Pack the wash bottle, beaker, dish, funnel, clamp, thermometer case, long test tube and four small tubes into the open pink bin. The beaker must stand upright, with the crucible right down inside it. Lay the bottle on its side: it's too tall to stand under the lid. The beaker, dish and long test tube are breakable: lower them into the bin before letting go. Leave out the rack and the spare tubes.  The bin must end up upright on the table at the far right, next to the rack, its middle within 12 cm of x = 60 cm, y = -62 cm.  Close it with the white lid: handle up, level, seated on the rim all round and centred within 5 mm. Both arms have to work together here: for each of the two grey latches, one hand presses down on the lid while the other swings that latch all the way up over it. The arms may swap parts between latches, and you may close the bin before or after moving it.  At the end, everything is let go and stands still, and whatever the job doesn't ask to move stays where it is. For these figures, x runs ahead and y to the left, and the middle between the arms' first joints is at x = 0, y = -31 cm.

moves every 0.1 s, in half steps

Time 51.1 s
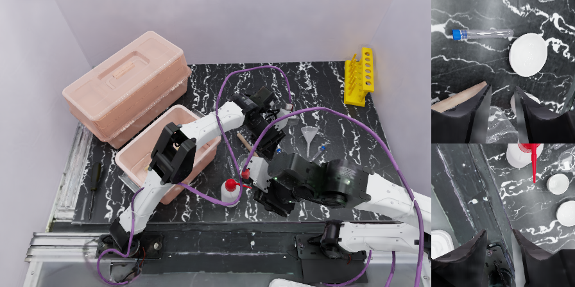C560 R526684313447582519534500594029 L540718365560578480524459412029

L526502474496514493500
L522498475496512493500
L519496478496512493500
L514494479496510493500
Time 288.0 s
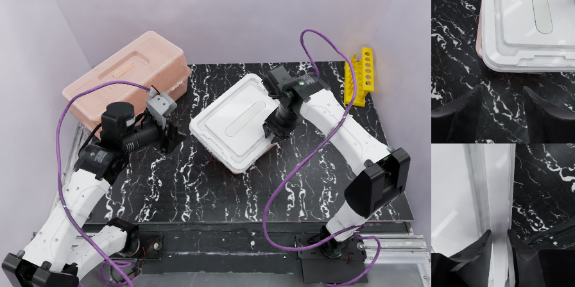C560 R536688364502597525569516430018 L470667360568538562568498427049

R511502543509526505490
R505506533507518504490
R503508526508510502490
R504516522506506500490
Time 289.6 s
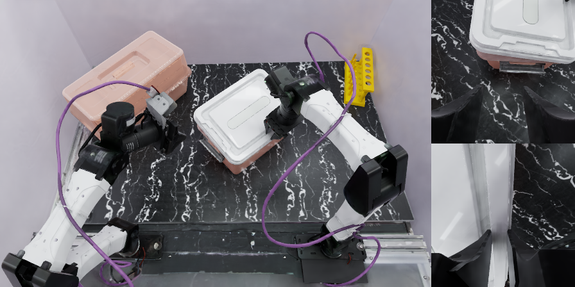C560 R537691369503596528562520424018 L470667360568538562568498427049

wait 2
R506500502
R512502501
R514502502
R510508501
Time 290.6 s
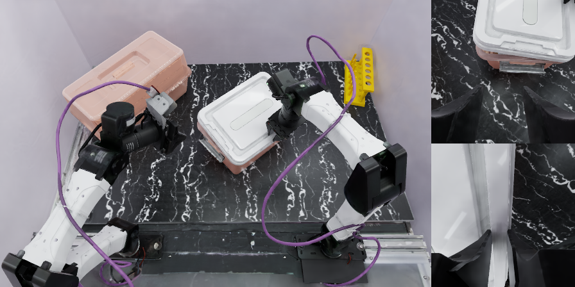C560 R539695370504596526560518423018 L470667360568538562568498427049

R498506499
R498504499
R498502499
R499506498
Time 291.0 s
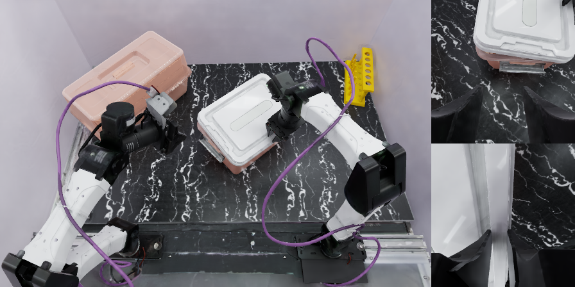C560 R539696370504596527560519423018 L470667360568538562568498427049

R500500500500500500490
hold
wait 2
R496500505
R491500510
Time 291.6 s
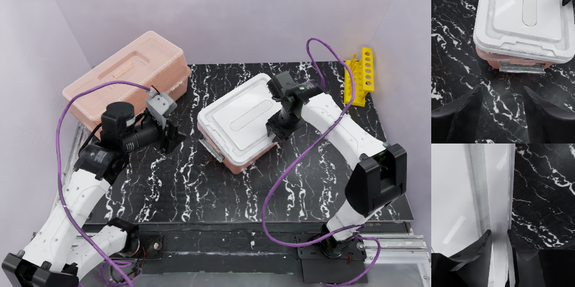C560 R539696370504596527560519423018 L470667360568538562568498427049

R491500510
R488502513
R485502517
R485502517
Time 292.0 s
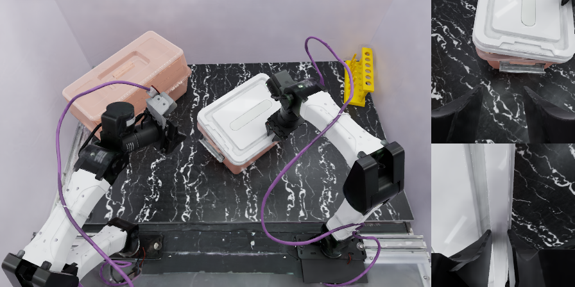C560 R539696371504597526561518422018 L470667360568538562568498427049

R485504517499500498490
R485504515495500495490
R488506513490500491490
R490508512489500488490
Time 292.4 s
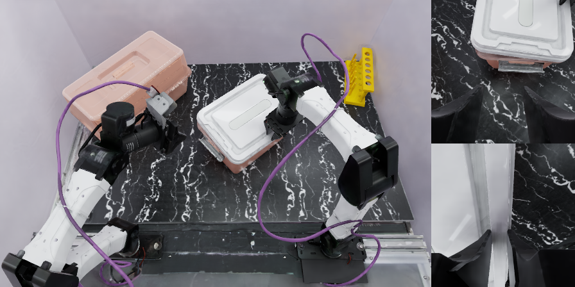C560 R538696372507597522561513422018 L470667360568538562568498427049

R493508509487500488490
R496510505487500486490
R496510505485500485490
R499512504486502484490
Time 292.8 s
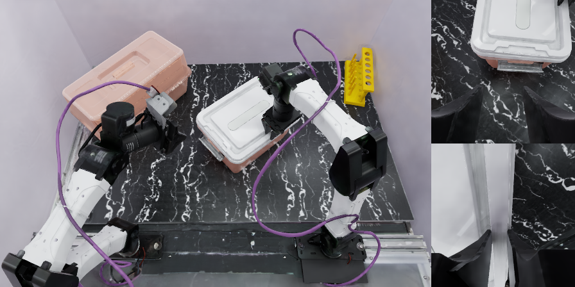C560 R538696372511598515562505422018 L470667360568538562568498427049

R499512502489502487490
R502510499493502490490
R502510499496502491490
R502510499498502493490
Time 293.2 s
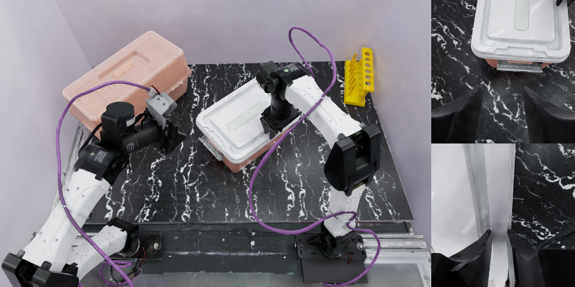C560 R537696373513598512562501422018 L470667360568538562568498427049

R502510499498502493490
R502510499498502493490
R502510499498502493490
R502510501498502493490
R502510499
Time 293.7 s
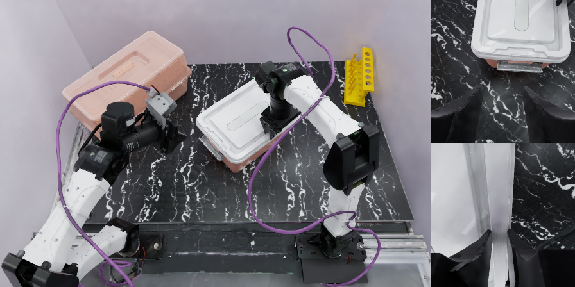C560 R537696373515598512562500422018 L470667360568538562568498427049

R502510499
R502510499
R502510499
R502510501499502498514
R502510501499502498508
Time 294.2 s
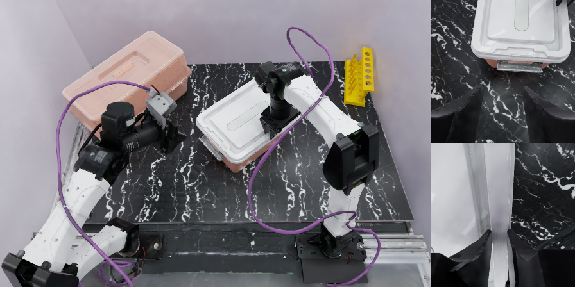C560 R537696373515598512562501421022 L470667360568538562568498427049

R502510499499502498507
R505510495
R504510495
R504510495497498497500
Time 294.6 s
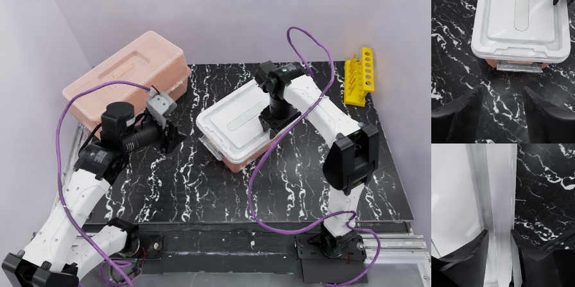C560 R537696374515598513560501420026 L470667360568538562568498427049

R504510495497496497500
R502484494498496499500 L524502519495500505500
R502458494499494502500 L546506536489500509500
R502456494499494504500 L543502537489498509500
R521454506500494508500 L550502545488494511500
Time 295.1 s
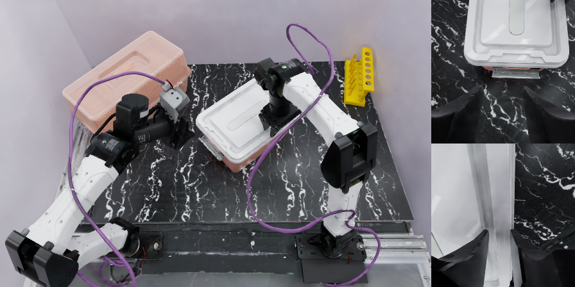C560 R537694374516598513560501420026 L477670364568545558566497425049

R540460520502492513500 L549506547488490511500
R553462527504492516500 L557488549493492510500
R564468537503490518500 L565494550490492512500
R562472538505486520500 L559508550488490513500
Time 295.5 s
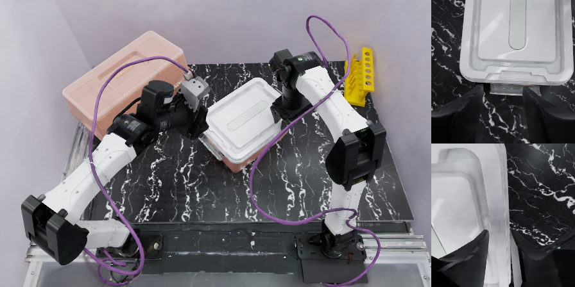C560 R547692380515598514558503419026 L487671371564552556567497426049

R560472544506484523500 L557512547488490513500
R541478532505484520500 L540506534491490510500
R532480532507482521500 L544508535491490510500
R525484530508478523500 L550510537490490512500
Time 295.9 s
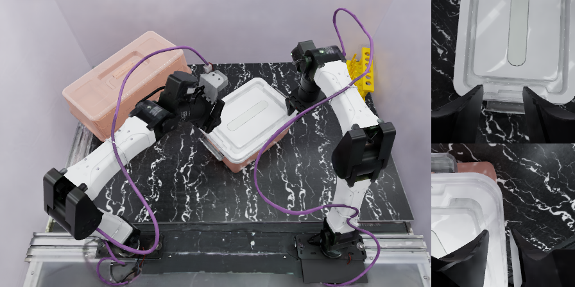C560 R557691386510598515559506419026 L496674377560559555569498427049

R524484534510478524500 L563510543490492512500
R530484542513478527500 L567522544488492513500
R527484545519474528500 L563530541487490515500
R517482542519474528500 L554524536490490514500
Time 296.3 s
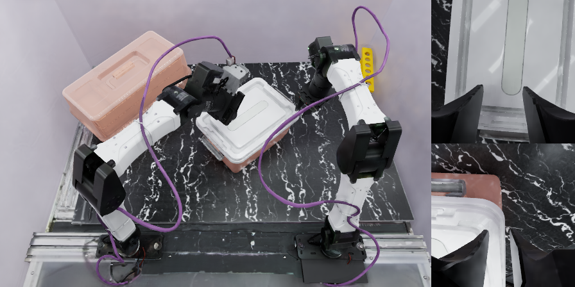C560 R564692391502598519561514422026 L507678384555565552570498429049

R512482545523470529500 L554526536490490514500
R508486544524468532500 L554530536488490513500
R500488537521470529500 L540522528491490510500
R498488537525468530500 L525530515491492510500
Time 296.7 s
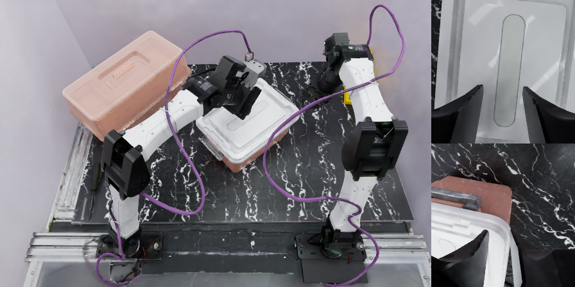C560 R568691398492596528565526428026 L517683390551569551571498430049

R492492535527466530500 L509536505493494509500
R489494538530462533500 L503530503496494505500
R489494540533460536500 L503530503
R484490543538460536500 L503532503
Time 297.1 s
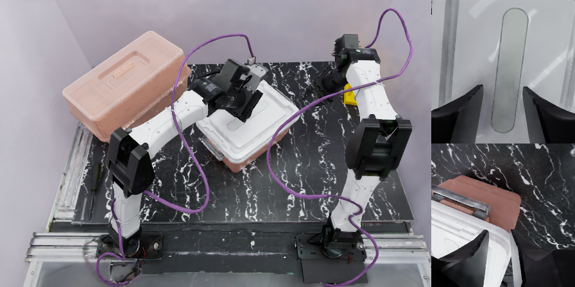C560 R570693403479591535568540438026 L517687390548572550573499431049

R478490542540458536500 L503536503
R474488540542456537506 L503530503
R471484542545456538506 L505524504
R470484541547454540517 L505524504
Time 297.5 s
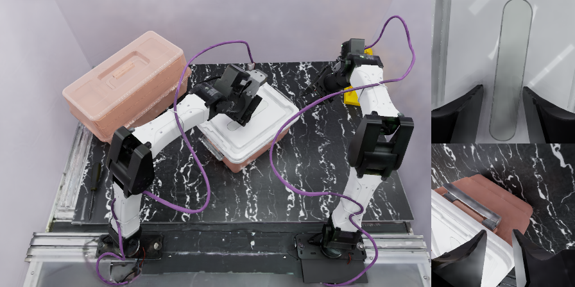C560 R568696408462582542569556453032 L517692390548573549573499431049

R468482541551452541513 L505524504
R466480538553450542523 L500542500
R464478533555452541515 L497560495
R469472522547460532510 L493562490495498505500
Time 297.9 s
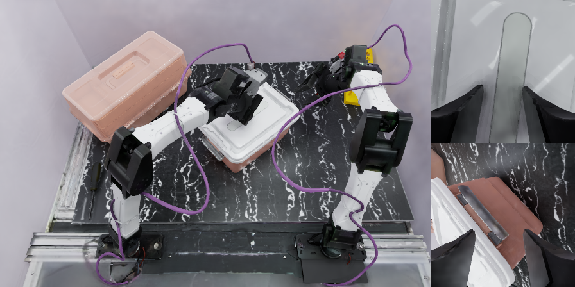C560 R566699414444568547564571472057 L519692392551567554573499432049

R469470520549460533515 L489562487491498510500
R469466520552458536514 L486562484488498513500
R469472520554454538525 L483562481485498515500
R471478515552456538515 L481562478484500514500
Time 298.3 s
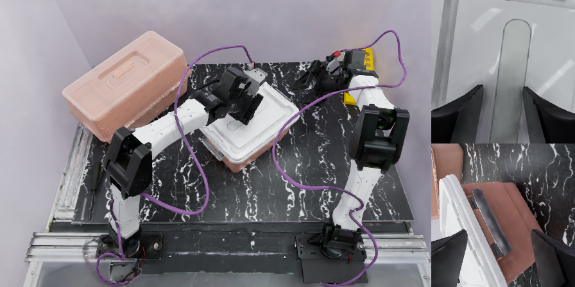C560 R562700418431554548557582491079 L520692393553565555573499432049

R476474506547462532511 L481562478483500516500
R477468500544466529505 L481562478483498516500
R480462496541468524505 L479562479485498517500
R482464499539470524500 L479562479485498517500
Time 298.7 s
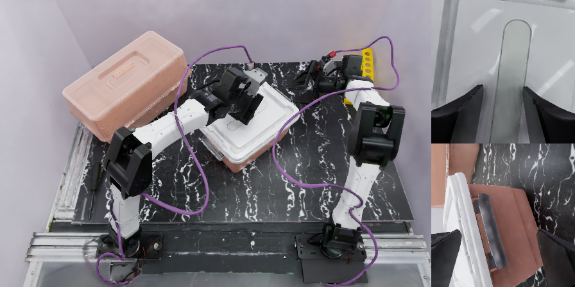C560 R559702421422541547549587506089 L520692393553564555573499432049

R483472495535470522500 L481560478483500516500
R484476491533472522500 L481560478483500516500
R487474486528476518500 L481560478483500516500
R490470483523480515500 L481560478483500516500
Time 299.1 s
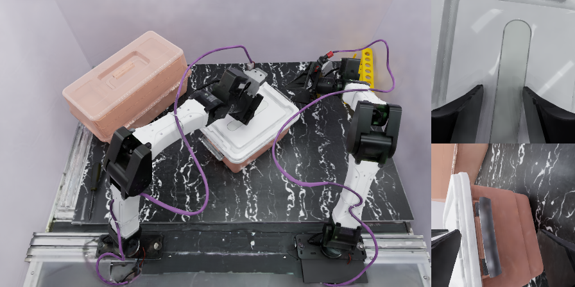C560 R558703422417533546544588516089 L520692393553564555573499432049

R492464483520482512500 L481560478483500516500
R492464483518484511500 L481560478483500516500
R493466481516484511500 L481560478483500516500
R495468482514484510500 L481560478483500516500
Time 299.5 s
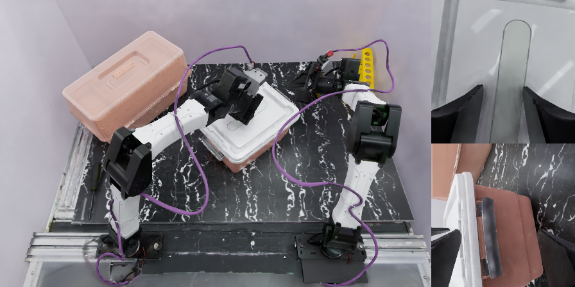C560 R558702422416530545542589519089 L520692393553564555573499432049

R495470482512486510500 L481560478483498516500
R496474484510488507500 L481560478483498516500
R499478487509492507500 L481560478483500516500
R498482491507494504500 L481560478483500516500
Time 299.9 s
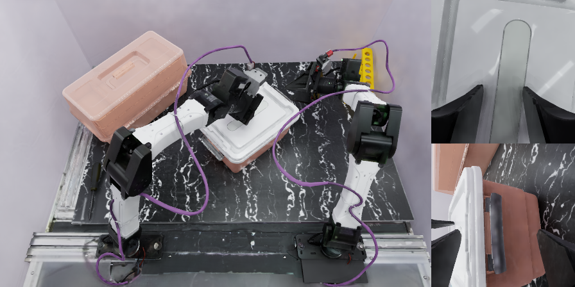C560 R557701420413526542538589524089 L520692393553564555573499432049

R500486494 L481560478483500516500
R499486498 L481560478483500516500
R500488500 L481560478483500516500
R500488500 L481560478483500516500
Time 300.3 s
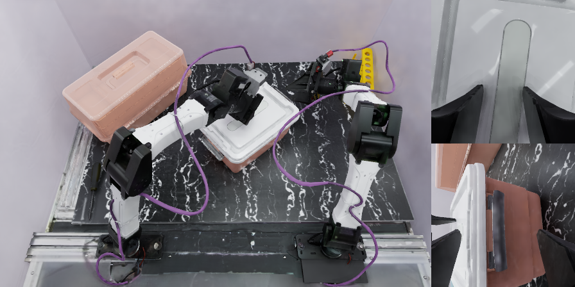C560 R557700420412525541537590525089 L520692393553564555573499432049

R500490500 L481560478483500516500
R500490500 L481560478483500516500
R500494500 L481560480483498516500
L481560480483498516500
